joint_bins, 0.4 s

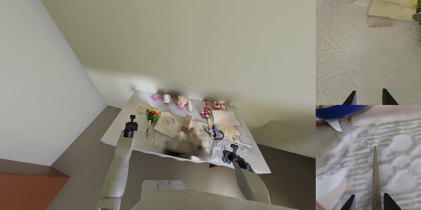R joints 25 -17 -21 88 -23 -30 3, 368 -553 30, 61 -21 -77, -33 -94 0, 29. L joints -7 9 0 -97 -1 41 0, 585 295 160, 76 10 -64, -2 -99 -17, 27. Torso joints -135. Base. Camera 158 60 909, 66 0 -75, 1 -100 0

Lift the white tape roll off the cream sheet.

139 130 123 145 127 120 126 85 128 128 128 128 128 128 128 76 128 128 128 128
